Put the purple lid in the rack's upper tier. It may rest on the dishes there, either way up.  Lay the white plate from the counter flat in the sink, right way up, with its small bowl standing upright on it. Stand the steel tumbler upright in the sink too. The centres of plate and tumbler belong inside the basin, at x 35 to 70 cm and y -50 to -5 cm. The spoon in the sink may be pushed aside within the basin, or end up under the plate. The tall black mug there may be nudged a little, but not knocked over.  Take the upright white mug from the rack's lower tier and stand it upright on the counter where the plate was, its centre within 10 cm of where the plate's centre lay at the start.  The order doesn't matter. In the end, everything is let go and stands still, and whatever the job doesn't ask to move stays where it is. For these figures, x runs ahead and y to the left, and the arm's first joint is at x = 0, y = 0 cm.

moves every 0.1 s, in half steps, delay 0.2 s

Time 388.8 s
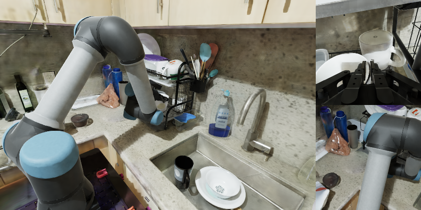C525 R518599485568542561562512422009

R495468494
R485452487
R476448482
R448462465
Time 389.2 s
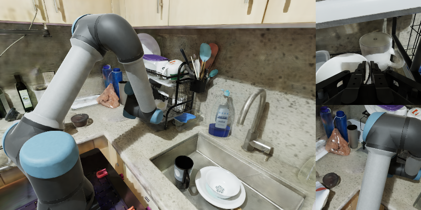C525 R517595484568542561562512422009

R427480453
R406492441
R401490440
R393490441
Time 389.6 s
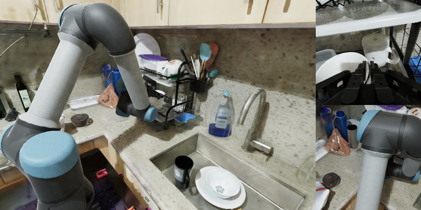C525 R508591477568542560562512422008

R390492445500498500491
R379496474500488498491
R369498501498480498491
R361502538498470498492
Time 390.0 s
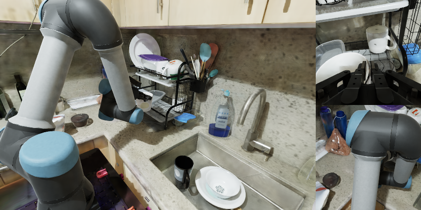C525 R488590467567543561563512423008

R359504557496466498492
R360506571498462498492
R362508570496462498492
R380518563496466500492
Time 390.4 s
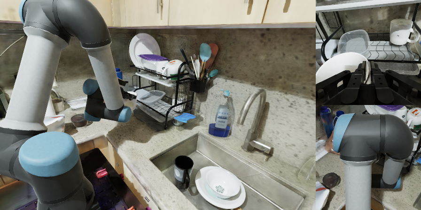C525 R460591475553544573578509438008

R397524555496472498492
R432552539498484500492
R453572529500490500492
R478574516
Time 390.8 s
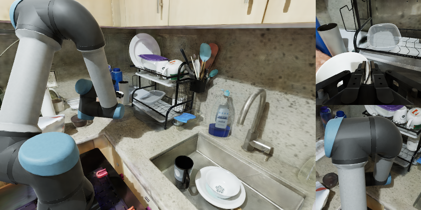C525 R443595484540545580587508451008

R485556512
R495528507
R496510504
hold
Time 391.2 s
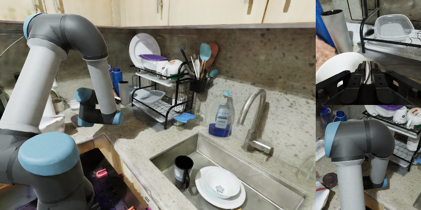C525 R439606487538546581588508454008

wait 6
R498516500
R498532500
R498540500
R500536500
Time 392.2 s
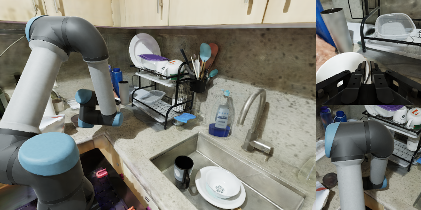C525 R438608487538545581588508454008

R500520498
R500510498
hold
hold
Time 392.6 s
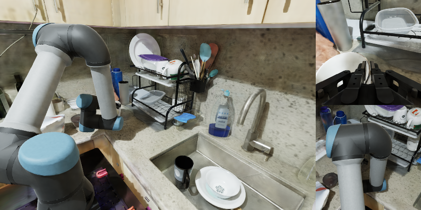C525 R438614487538545581588508454008

hold
R500500500500500500520
R500500498500500500520
R500500498500500500520
R500500498500500500510
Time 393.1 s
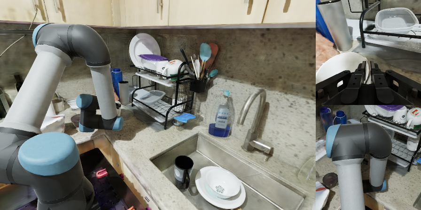C525 R438614487538545581588508454013

R500488498
R498474496
R496446496496500498500
R496426496494498499500
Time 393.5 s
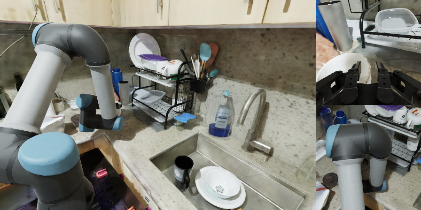C525 R438612487538545581588508454028

R494412505487492495500
R495414509483488494500
R495432511485490493500
R499450508490492497500
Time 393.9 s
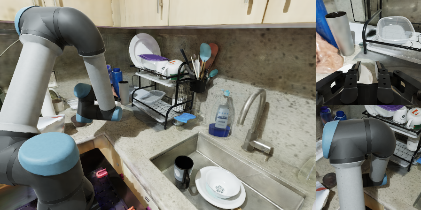C525 R437598488536550579590503457028

R501476506496496498500
R500488502
hold
hold
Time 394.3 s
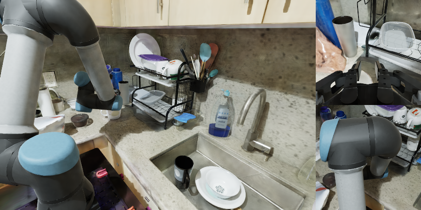C525 R436592489534553578592500460028

hold
R499496514496498500540
R499492528494494501540
R494484557492490503540
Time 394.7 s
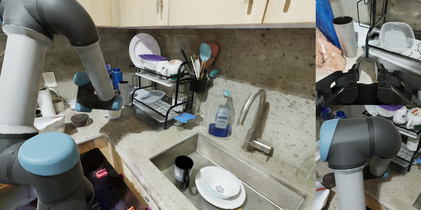C525 R436592489534553578592500460028

R494480577490486503540
R491472605486480505531
R490470620483476506518
R487474630483476506505
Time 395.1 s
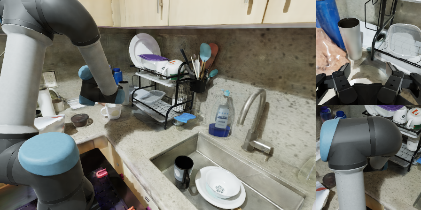C525 R435589500527558577594499467074

R489480630484478504500
R494498615490486503500
R498512601494492503500
R501522570
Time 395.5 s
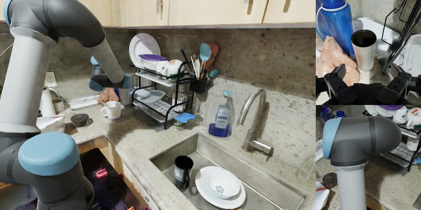C525 R433583526514566574598500482085

R501520552
R500514524
R499510510
R498506498
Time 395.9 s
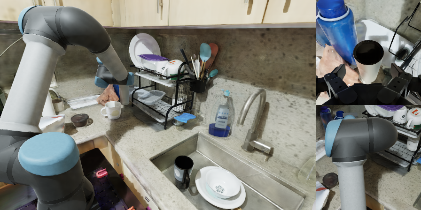C525 R433586536512567573599500483085

R500506498
R500506500
R500504500
hold
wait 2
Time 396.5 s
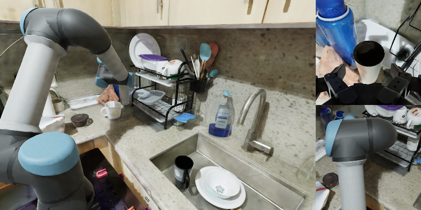C525 R433586536512567573599500483085

R503514510
R506524521
R510536535
R510540541
R511542545
R511540545
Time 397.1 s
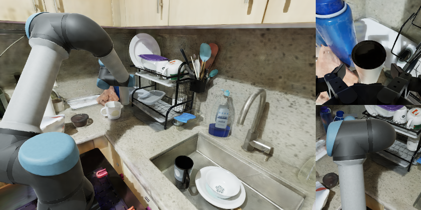C525 R434592541512567573599500483085

R510534539
R509530533
R506518519500502498460
R505508510500502498460
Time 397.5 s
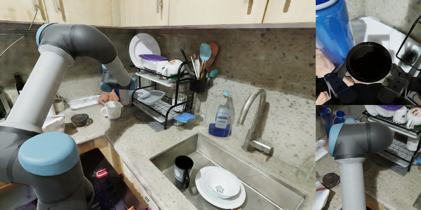C525 R435599548512567573599500483085

R502500502500500500460
R502500502500500500460
R502500502500500500460
R502500502500500500460
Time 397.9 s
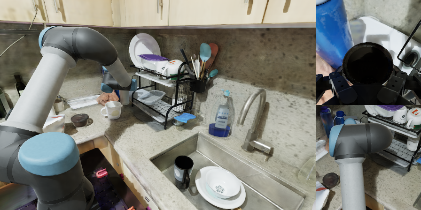C525 R435600550513567573598500483074

hold
hold
hold
hold
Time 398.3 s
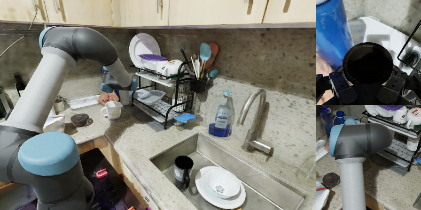C525 R436600550513567573598500483074

R498484496
R497468494
R493438487
R490418481
R483400453
R479394432
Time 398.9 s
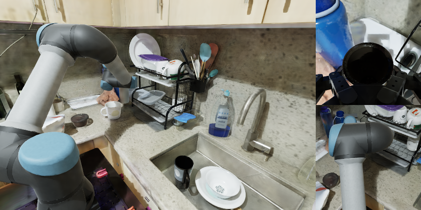C525 R435592548513568573598500483074

R482398403502502500490
R491406390
R520434377502508500490
R545454375502512500490
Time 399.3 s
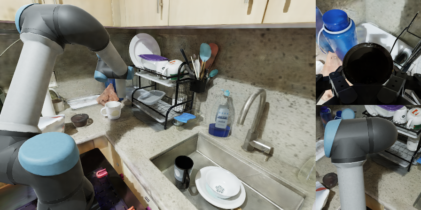C525 R432577535513568572598500482074

R572478376502518500490
R582488377502518500490
R588496378502520500490
R588496378502520500490
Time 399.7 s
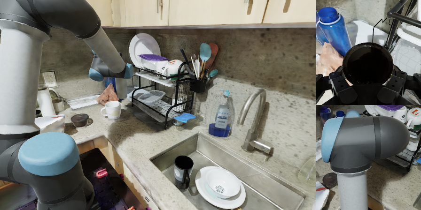C525 R441571513519568571597500475074

R588496378502520500490
R588496378502518500490
R588496378502518500490
R586498381502518500490
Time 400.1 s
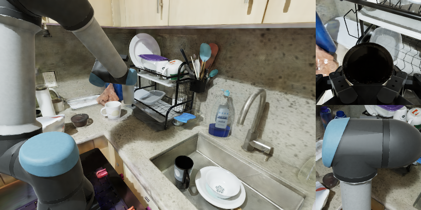C525 R459572488528568568592500461074

R590500382502516498490
R593502384502514498490
R597504388502512498490
R597504390502510500490
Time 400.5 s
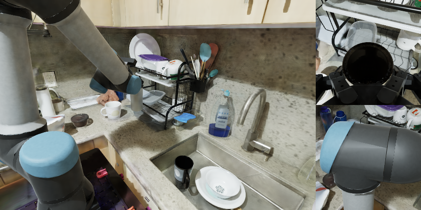C525 R473573469535567565588500453074

R602508393502508500490
R604508395502506500490
R606512401
R609514404
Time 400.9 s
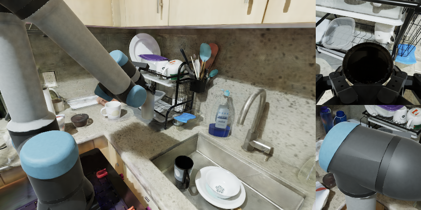C525 R494576446539567563585500447074

R611516408
R613516408500502500490
R621516421500506500490
R626518433500508500490
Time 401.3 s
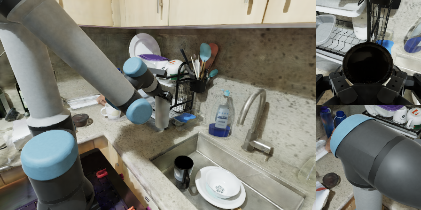C525 R513578431540567563584500446074

R636520458500514498490
R642518473500516498490
R646518497500522498490
R645516507502524500490
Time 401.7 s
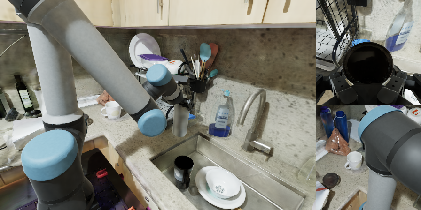C525 R540583420545567559580500440074

R628532515502524500490
R612548515500520500490
R575586510500514500490
R549608507500510500490
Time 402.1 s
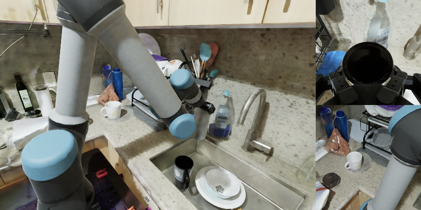C525 R562587421552567553571500430074

R518634502
R506638503
R498628502
R500612502
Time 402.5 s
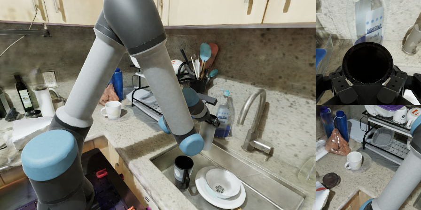C525 R570612422555568550567500426074

R500578500
R500558502
R500524500
R502508502
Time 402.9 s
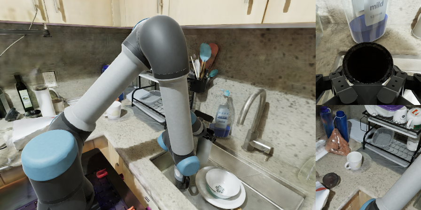C525 R570628422555568550567500426074

R500496500
R500496502
R500496502
R500496502
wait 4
R500508500
R500520502
R500534502
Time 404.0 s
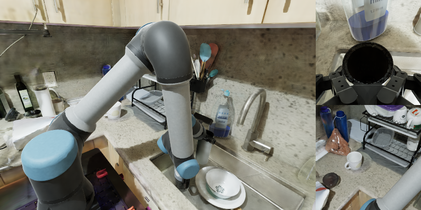C525 R570630422555567550567500426074

R500538502
R500534500
R500528500
R500516500
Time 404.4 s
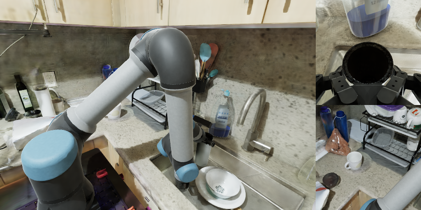C525 R570636422555567550567500426074

R500510500
R500504500
R502504500
hold
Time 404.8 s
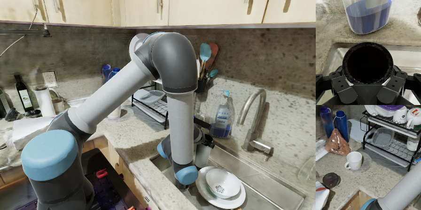C525 R570637422555567550567500426074

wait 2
R498502498500500500514
R498500498500500500511
R498500498500500500511
R500500500500500500508
R498488496
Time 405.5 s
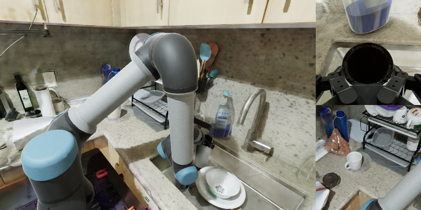C525 R570638422555567550567500426085

R493476493
R487456487
R480442482
R467426471
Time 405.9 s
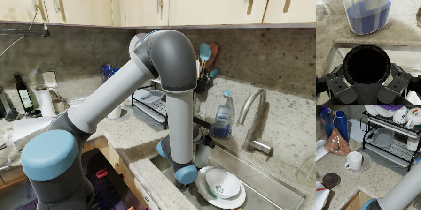C525 R569635422555567550567500426085

R456420462
R452426461
R454434464
R465452473
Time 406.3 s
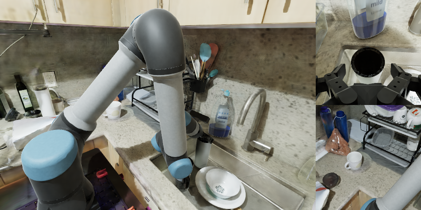C525 R562621415555567550567500426085

R474464481
R489482491
R496490496
hold
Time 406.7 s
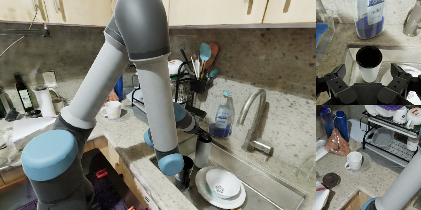C525 R557615412555567550567500426085

hold
hold
hold
hold
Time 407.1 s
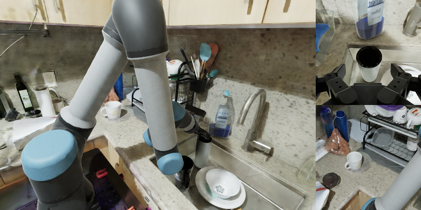C525 R557614412555567550567500426085

hold
hold
hold
hold
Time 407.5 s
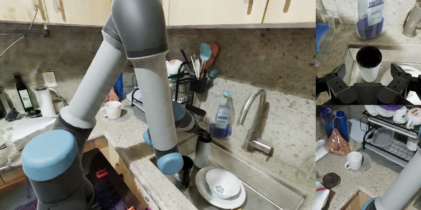C525 R557614412555567550567500426085

hold
hold
hold
hold
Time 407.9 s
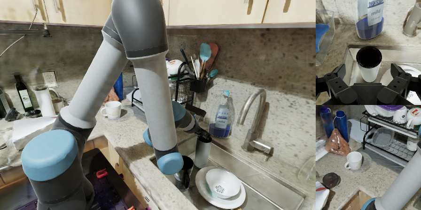C525 R557614412555567550567500426085

done
